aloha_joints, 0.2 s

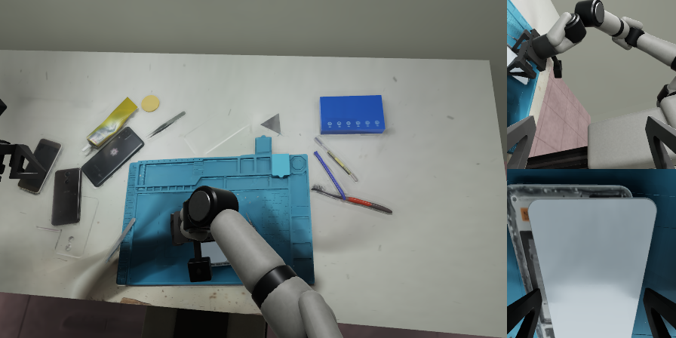R joints -36 44 -59 -100 -67 -51 -59, 357 -121 22, 1 -1 -100, -18 98 -1, 84. L joints -39 57 -36 -88 55 57 -97, 396 162 266, -28 -96 -9, -38 3 92, 88. Camera 277 -301 760, 30 12 -95, 9 -99 -9
[-0.683, 1.000, -0.625, -1.528, 0.959, 0.995, -1.696, 0.98, -0.636, 0.776, -1.033, -1.749, -1.171, -0.892, -1.030, 0.93]

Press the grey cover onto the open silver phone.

[-0.683, 1.000, -0.625, -1.528, 0.959, 0.995, -1.696, 1.00, -0.640, 0.767, -1.032, -1.737, -1.161, -0.901, -1.037, 0.93]
